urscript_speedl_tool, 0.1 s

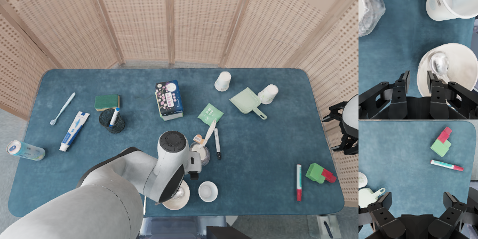R 480 579 175, 0 100 0, 2 0 -100, 85. L -11 797 59, 0 98 -20, 2 -20 -98, 30. Camera 856, 1 93 36, 100 -1 0

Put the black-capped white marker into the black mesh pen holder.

speedl(in_tool([0.000, 0.000, 0.000, 0.00, 0.00, 0.00]), a=5) # right
rq_move(1) # right
speedl(in_tool([0.005, -0.004, -0.119, 0.04, -0.02, -0.05]), a=5) # left
rq_move(165) # left
